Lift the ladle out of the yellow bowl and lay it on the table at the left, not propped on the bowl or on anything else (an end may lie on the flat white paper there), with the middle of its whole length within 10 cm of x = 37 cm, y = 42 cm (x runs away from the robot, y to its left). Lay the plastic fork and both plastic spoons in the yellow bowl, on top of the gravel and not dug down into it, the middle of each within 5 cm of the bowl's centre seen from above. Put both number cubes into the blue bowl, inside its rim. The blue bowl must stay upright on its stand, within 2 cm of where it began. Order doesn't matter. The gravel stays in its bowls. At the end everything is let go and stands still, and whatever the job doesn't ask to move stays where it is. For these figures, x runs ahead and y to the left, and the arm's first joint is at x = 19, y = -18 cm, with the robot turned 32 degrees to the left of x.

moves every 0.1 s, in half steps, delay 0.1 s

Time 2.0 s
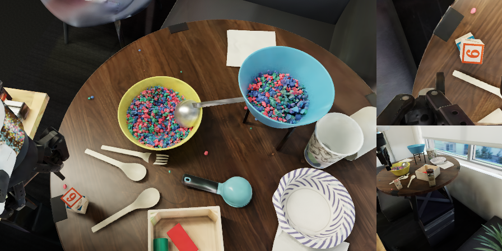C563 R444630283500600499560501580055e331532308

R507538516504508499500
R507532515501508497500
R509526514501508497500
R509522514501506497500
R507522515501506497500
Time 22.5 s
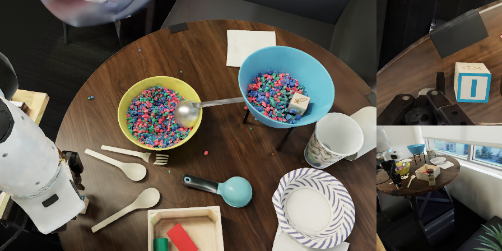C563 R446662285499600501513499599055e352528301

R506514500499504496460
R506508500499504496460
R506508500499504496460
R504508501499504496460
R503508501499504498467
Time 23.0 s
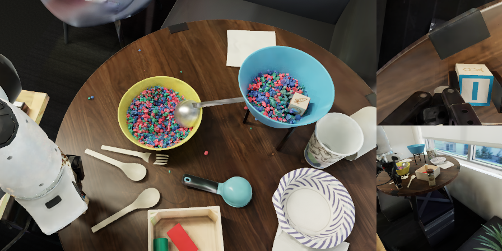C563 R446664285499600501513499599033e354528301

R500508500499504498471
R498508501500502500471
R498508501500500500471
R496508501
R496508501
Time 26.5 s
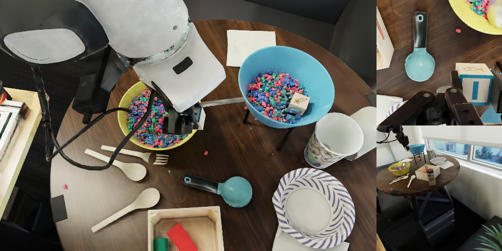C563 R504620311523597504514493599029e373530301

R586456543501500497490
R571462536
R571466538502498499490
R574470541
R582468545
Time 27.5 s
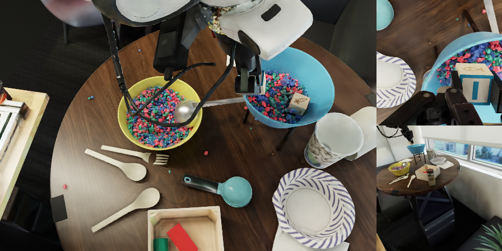C563 R529615325529596505514491599029e393537300

R553502533
R538512521
R528516514
R520514510
R518508509
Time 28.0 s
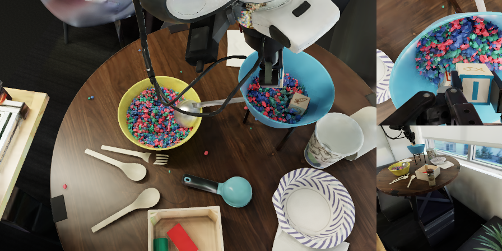C563 R537619331528596506514490599029e403543301

R515500508
R513496508
R513496508
R513496506
R515496506
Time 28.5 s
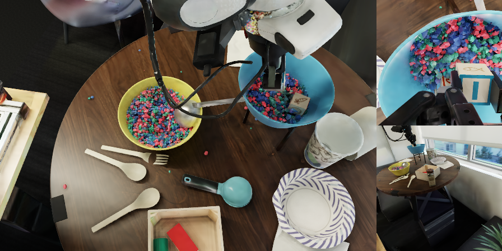C563 R539624332526596506514490599029e406545302

R514492504
R511486503
R509482501
R509480501
R507480502
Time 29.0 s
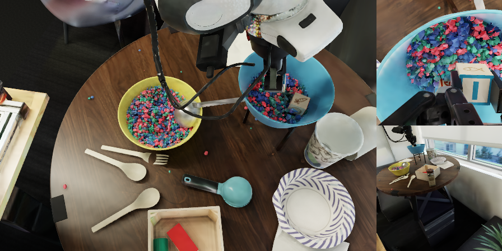C563 R540625333526596506514490599029e408546302

R506480500
R504484499
R499490498
R497496497
R495500497
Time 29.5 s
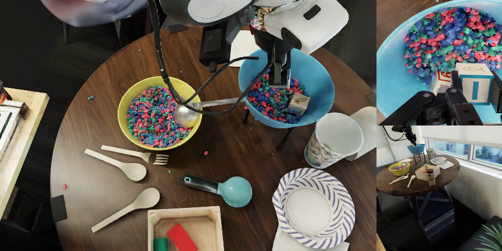C563 R541623333527596505513491599029e408546302

R497502497
R497502499
hold
hold
hold
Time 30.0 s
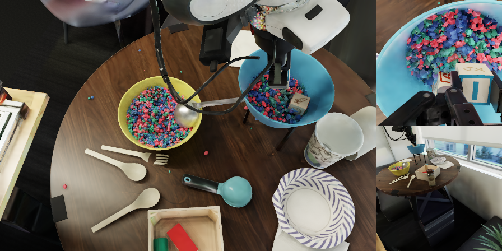C563 R541623333526596505514492599029e408547303

hold
R501512502
R503524501
R503534501
R505542503
R504538501
R507534502500500494490
R506522500501500491490
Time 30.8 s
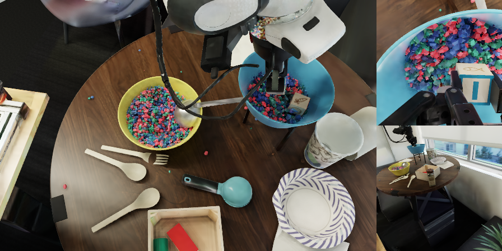C563 R541628333523597505514492599029e410548303

R504512501502500493490
R502506499500500494517
R502502499500500494517
R502502499500500494517
R502502499500500494510
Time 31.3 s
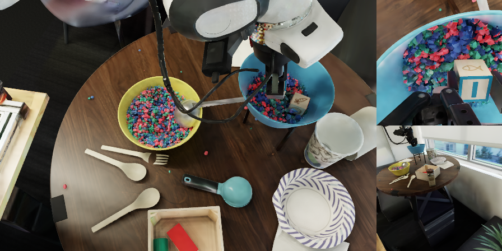C563 R542630333524597505513492599039e411549303

hold
R495502497
R493498498
R493494498
R493492498
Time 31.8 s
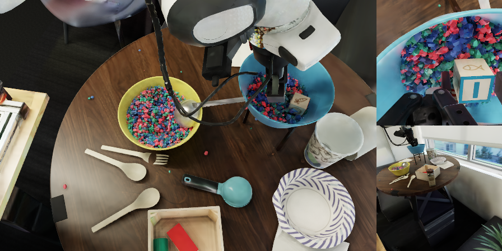C563 R542631333527596505513491599046e410549303

R496494499
hold
hold
R496486501
R492466502
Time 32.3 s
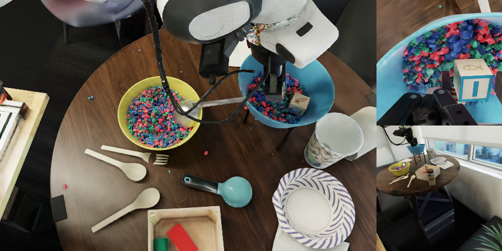C563 R541630333527596505513492599046e409547303

R474430504500498500500
R455398504500494500500
R424410506498484501500
R400434510496474501500
R388464511497468503500
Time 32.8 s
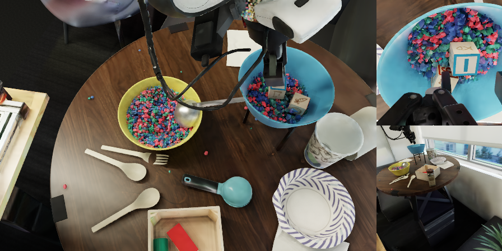C563 R538618333531595504511493599046e402543303

R381490509496464501490
R382500507497460499490
R392504504497462497493
R392506498498460494500
R393508493498458492500
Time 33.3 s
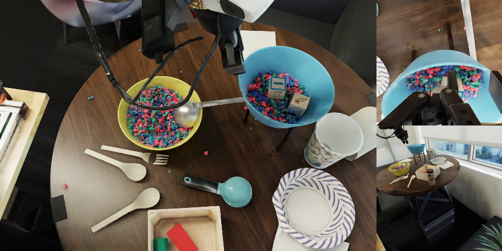C563 R519615334530595505492497600036e386534303

R401508493498460492500
R431534495498468492500
R463558502500476494500
R487578506501480496500
R501568510503484497500
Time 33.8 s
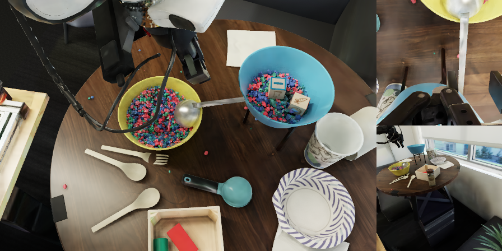C563 R506618333532594508476500597036e372530303

R515560514504488499500
R526550517504490499500
R531544517504492499500
R533540517504492499500
R531536517502492499500
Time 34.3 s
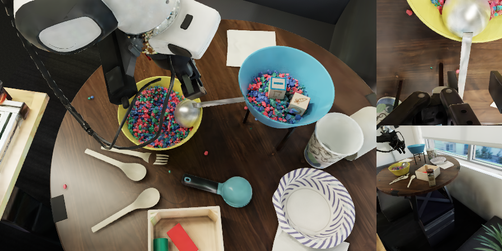C563 R505631333533594509472500596036e376530303

R530528515502492499500
R528524516502492499500
R528520516502492499500
R528518514499492498500
R530518515499492498500
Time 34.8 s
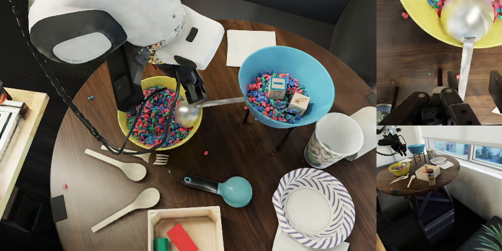C563 R506636333533594510472499596036e379531303

R528514514499492498500
R526510515502494499500
R524506515
R524502515
R524500515
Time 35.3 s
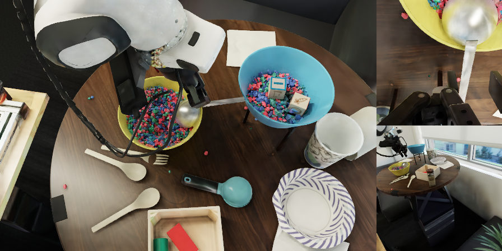C563 R507638333533594510471500596036e381532303

R523500513
R523500512
R519502506
R513502502
R506500500
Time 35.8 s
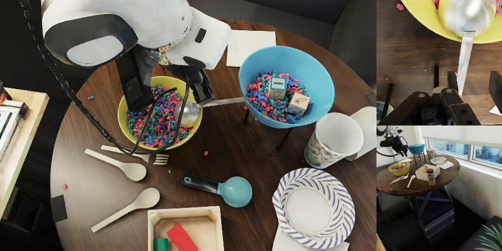C563 R509638335533594511470499595036e383533303

hold
R496498501
R494498502
R494498500
R494498500
R494498500
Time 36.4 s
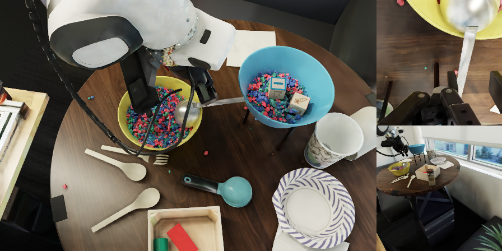C563 R511638335533594512469499595036e385533302

R493498498
R493498498
R493498498
R498512501
R503526503
R510546505498498501500
R518566509
R525570511
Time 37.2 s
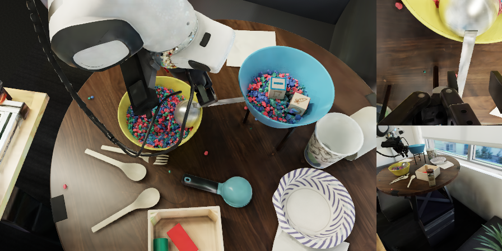C563 R510641335532594512469499595036e386534302

R527568512
R527558512
R529548512
R530540509
R530534507
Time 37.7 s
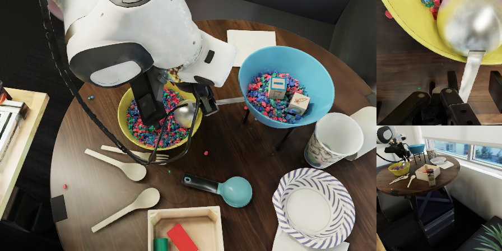C563 R512651337531594513467498594036e392536302

R527526506
R525518505
R520512504
R520508504
R518506503
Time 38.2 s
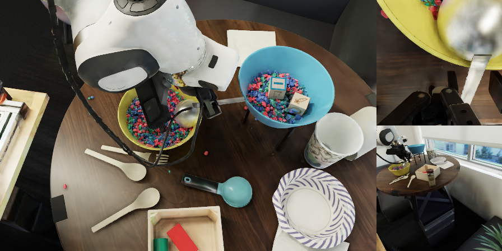C563 R513654337531594513466498594036e395538302

R518508503
R514508504499502498464
R511508503499502498464
R507504502500502500468
R504500499500500500477
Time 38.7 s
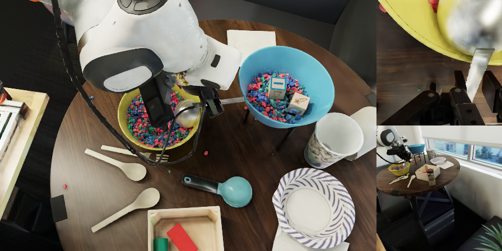C563 R515655338532594512468499595019e397539303

R500498500500500500486
R497498499500500500487
R497498499500500500487
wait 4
R493482498
R488468496
R479440499
R469414502
R442406523501502502490
